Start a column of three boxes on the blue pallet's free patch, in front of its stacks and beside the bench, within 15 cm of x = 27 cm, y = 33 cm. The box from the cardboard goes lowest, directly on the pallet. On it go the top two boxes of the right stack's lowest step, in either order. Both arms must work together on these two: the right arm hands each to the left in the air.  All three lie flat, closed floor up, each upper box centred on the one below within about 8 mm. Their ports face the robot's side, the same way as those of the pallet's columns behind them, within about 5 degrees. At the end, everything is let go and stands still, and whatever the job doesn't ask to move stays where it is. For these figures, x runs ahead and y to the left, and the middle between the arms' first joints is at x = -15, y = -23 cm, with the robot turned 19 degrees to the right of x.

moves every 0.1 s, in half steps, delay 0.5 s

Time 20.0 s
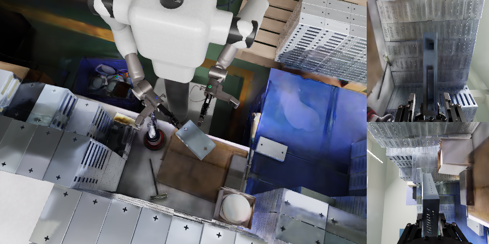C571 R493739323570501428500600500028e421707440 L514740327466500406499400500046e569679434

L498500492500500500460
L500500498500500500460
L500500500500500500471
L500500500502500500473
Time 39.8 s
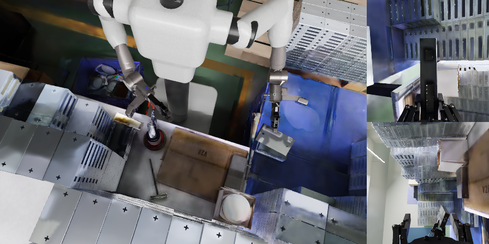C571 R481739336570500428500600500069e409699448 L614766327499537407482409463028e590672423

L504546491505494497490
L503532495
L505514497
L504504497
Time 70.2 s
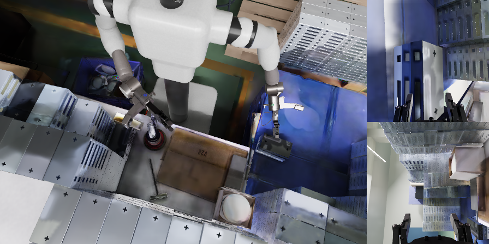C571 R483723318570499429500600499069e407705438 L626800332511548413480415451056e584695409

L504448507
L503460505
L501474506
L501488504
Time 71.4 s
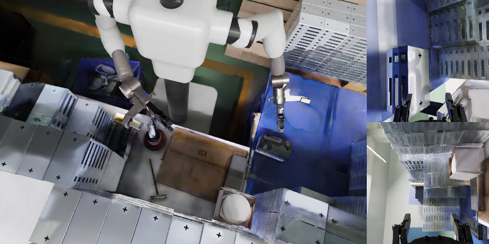C571 R483723318570499429500600499069e407705438 L627787336511548413479415451056e586684419

hold
hold
hold
hold
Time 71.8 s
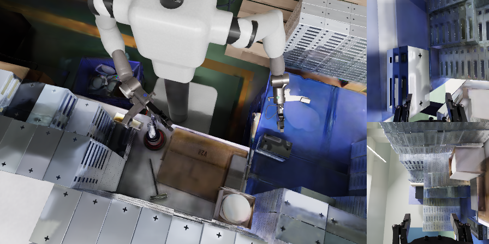C571 R483723318570499429500600499069e407705438 L627787336511548413480415451056e586684419

hold
hold
hold
hold
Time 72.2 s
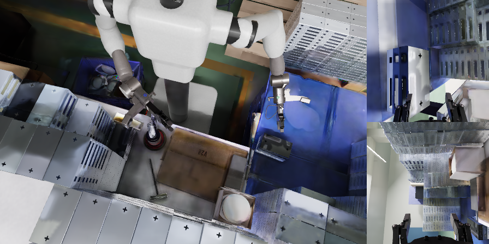C571 R483723318570499429500600499069e407705438 L627787336511548413480415451056e586684419

done
